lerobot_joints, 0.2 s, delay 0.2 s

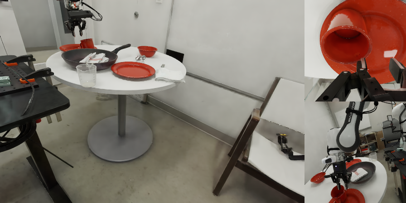R joints 39 37 -7 -111 32 160 -78, 570 352 124, 14 23 -96, -98 13 -11, 42. Camera 15 -763 336, 69 50 -52, 64 -76 11
{"j1.pos": 38.9, "j2.pos": 36.5, "j3.pos": -7.3, "j4.pos": -111.4, "j5.pos": 31.9, "j6.pos": 159.8, "j7.pos": -78.3, "grip.pos": 48}

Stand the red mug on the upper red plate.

{"j1.pos": 46.3, "j2.pos": 42.2, "j3.pos": -16.1, "j4.pos": -105.1, "j5.pos": 21.3, "j6.pos": 153.5, "j7.pos": -72.9, "grip.pos": 48}
